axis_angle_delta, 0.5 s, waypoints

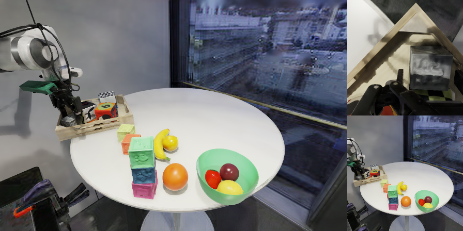R 359 327 57, -1 -2 -100, -43 90 -1, 74. Camera 253 -419 400, 60 63 -48, 72 -69 -1

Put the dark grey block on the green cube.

position: 0.1 0.5 -1.6; rotation: 0.80 0.05 -0.60 0.9; gripper: 7.4
